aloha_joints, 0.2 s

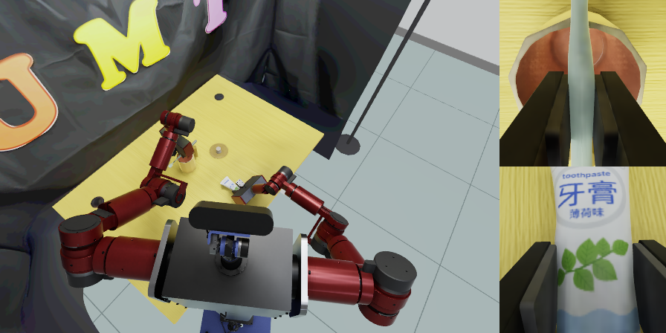R joints 148 -105 20 45 -129 49 2, 431 44 40, 31 52 -79, 82 -57 -6, 32. L joints -140 -112 93 -59 12 107 -162, 546 322 133, 8 -2 -100, 53 85 3, 9. Camera -141 -43 1209, 52 3 -85, 10 -99 2
[-2.447, -1.947, 1.623, -1.033, 0.210, 1.862, -2.828, 0.12, 2.581, -1.841, 0.342, 0.791, -2.248, 0.852, 0.030, 0.41]

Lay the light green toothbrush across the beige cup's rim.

[-2.456, -1.974, 1.556, -1.006, 0.279, 1.838, -2.792, 0.05, 2.575, -1.843, 0.339, 0.783, -2.249, 0.844, 0.025, 0.34]
